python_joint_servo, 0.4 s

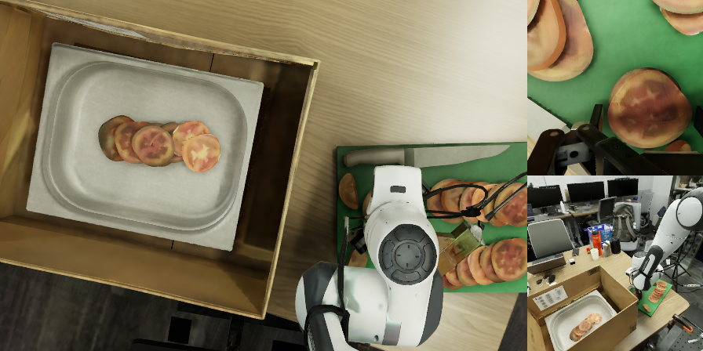R joints -14 32 3 -135 -16 167 -47, 491 -70 29, 1 -3 -100, -78 62 -2, 81. Camera 670 83 1256, -13 4 -99, 15 -99 -6
arm.servo_j([-0.243, 0.550, 0.060, -2.348, -0.286, 2.911, -0.827])
arm.gripper.move(0.081)

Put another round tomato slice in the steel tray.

arm.servo_j([-0.240, 0.555, 0.059, -2.345, -0.286, 2.913, -0.824])
arm.gripper.move(0.075)
